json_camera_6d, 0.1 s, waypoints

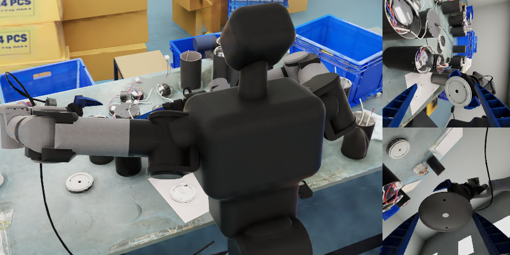R -172 -24 1524, -96 28 -10, 8 -7 -99, 93. L -305 -26 1517, 68 -8 72, 31 -87 -39, 101. Camera 1163, 0 -80 -60
{"right": {"position": [-0.172, -0.024, 1.524], "rotation": [0.281, 0.959, -0.048, 0.083, -0.074, -0.994], "gripper": 0.093}, "left": {"position": [-0.305, -0.026, 1.517], "rotation": [-0.659, -0.494, 0.568, 0.311, -0.866, -0.392], "gripper": 0.101}}

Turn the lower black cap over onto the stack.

{"right": {"position": [-0.192, -0.060, 1.522], "rotation": [0.166, 0.984, -0.063, 0.183, -0.094, -0.979], "gripper": 0.083}, "left": {"position": [-0.285, -0.056, 1.507], "rotation": [-0.706, -0.401, 0.584, 0.152, -0.891, -0.427], "gripper": 0.102}}
